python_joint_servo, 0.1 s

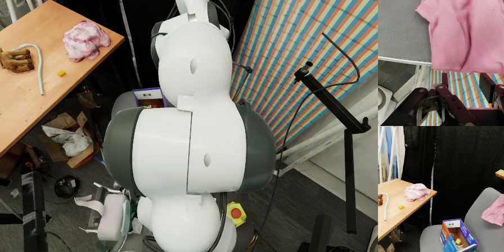R joints -22 0 18 -120 -21 120 91, 549 -104 188, 1 -31 -95, 100 8 -1, 46. Camera -6 -4 832, 43 -1 -90, 0 -100 1
arm.servo_j([-0.382, 0.007, 0.314, -2.088, -0.366, 2.102, 1.586])
arm.gripper.move(0.046)

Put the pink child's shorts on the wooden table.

arm.servo_j([-0.389, 0.011, 0.309, -2.156, -0.385, 2.178, 1.608])
